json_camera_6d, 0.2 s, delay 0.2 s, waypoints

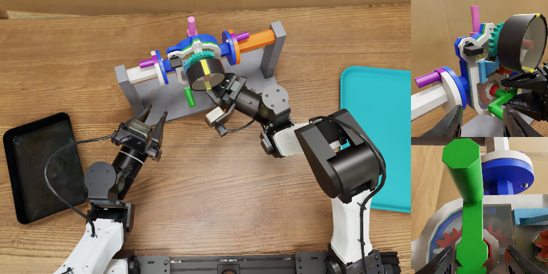R 0 -138 842, -86 -48 14, 1 -29 -96, 42. L -106 -50 736, 44 -87 23, 90 44 -6, 33. Camera 908, -2 -33 -94
{"right": {"position": [0.000, -0.138, 0.842], "rotation": [-0.504, 0.825, -0.258, 0.009, -0.293, -0.956], "gripper": 0.042}, "left": {"position": [-0.106, -0.050, 0.736], "rotation": [0.044, -0.232, -0.972, 0.898, 0.436, -0.063], "gripper": 0.033}}

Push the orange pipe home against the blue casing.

{"right": {"position": [0.058, -0.107, 0.833], "rotation": [-0.474, 0.838, -0.269, 0.004, -0.303, -0.953], "gripper": 0.042}, "left": {"position": [-0.057, -0.057, 0.763], "rotation": [-0.015, -0.372, -0.928, 0.990, 0.126, -0.066], "gripper": 0.040}}
